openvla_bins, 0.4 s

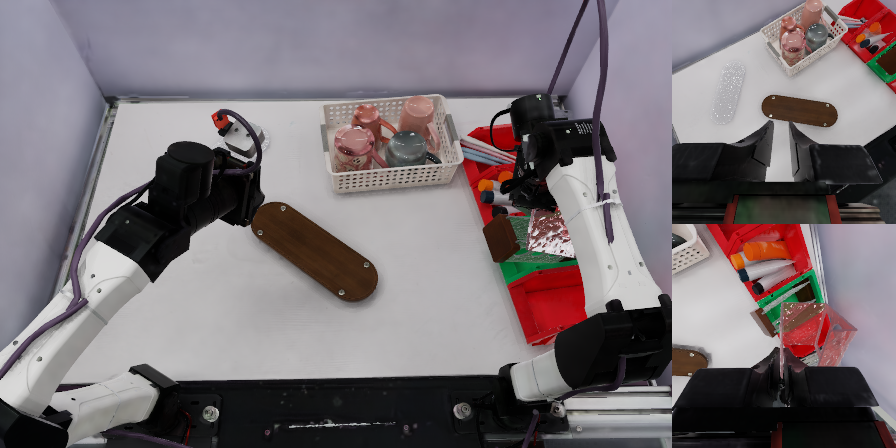R 332 -29 845, 35 13 93, 91 17 -37, 4. L -137 -52 826, 42 -40 81, 88 41 -25, 26. Camera 946, 0 -52 -86

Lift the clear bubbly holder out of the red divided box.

100 113 118 131 122 70 0 128 128 128 128 128 128 71
